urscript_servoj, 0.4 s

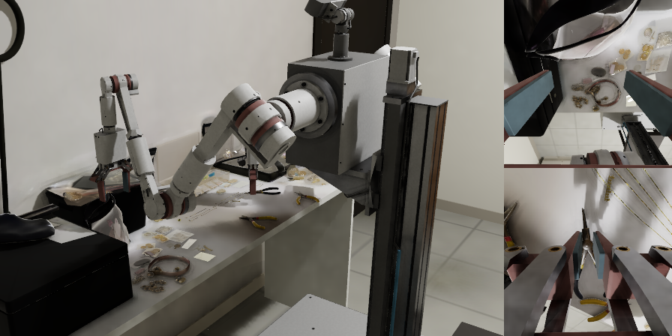R joints 133 -89 -113 -93 21 131 -7, 406 -169 59, 0 -1 -100, 62 -78 1, 12. L joints -127 -89 101 -113 -14 149 -19, 473 402 209, -1 1 -100, -2 -100 -1, 78. Camera -754 1447 865, 55 -76 -34, -81 -58 0
servoj([2.3218, -1.5570, -1.9753, -1.6153, 0.3703, 2.2839, -0.1297]) # right
rq_move(215) # right
servoj([-2.2178, -1.5486, 1.7560, -1.9755, -0.2434, 2.6072, -0.3232]) # left
rq_move(0) # left

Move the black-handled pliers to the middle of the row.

servoj([2.3184, -1.5627, -1.9711, -1.6196, 0.3666, 2.2961, -0.1201]) # right
rq_move(255) # right
